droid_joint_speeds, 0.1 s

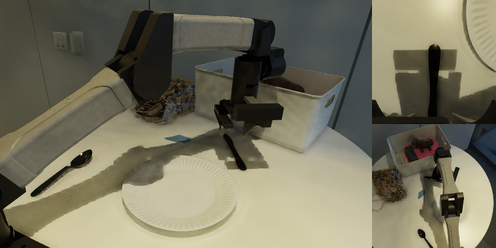R joints -33 152 150 -88 0 117, 459 -251 46, 1 -2 -100, -50 86 -2, 56. Camera -132 -358 342, 84 34 -43, 39 -92 4

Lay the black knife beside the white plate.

[-0.03, -0.08, -0.29, 0.23, 0.01, 0.02, 0.30]
